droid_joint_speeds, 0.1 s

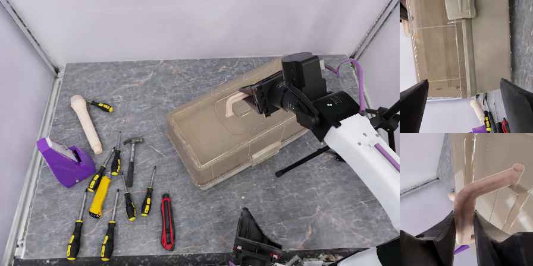R joints 21 96 90 -34 0 84, 434 -89 259, 71 30 -64, -55 -33 -77, 20. L joints -94 115 51 45 -76 68, 146 -72 124, 95 -29 -9, -10 -2 -99, 82. Camera 28 37 842, 45 0 -89, -3 -100 -1

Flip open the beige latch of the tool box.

[0.10, -0.15, -0.18, 0.02, 0.05, 0.03, 1.00, 0.00, 0.00, 0.00, 0.00, 0.00, 0.00, 0.07]
